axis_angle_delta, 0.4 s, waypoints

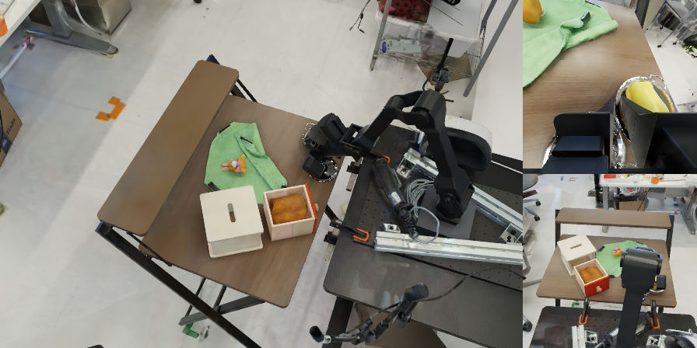R 431 -97 27, 64 -24 -73, -11 -97 22, 7. Camera 214 801 1297, 21 -50 -84, -92 -39 0

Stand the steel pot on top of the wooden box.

position: 0.5 1.9 8.2; rotation: -0.26 -0.94 -0.20 0.3; gripper: 0.1
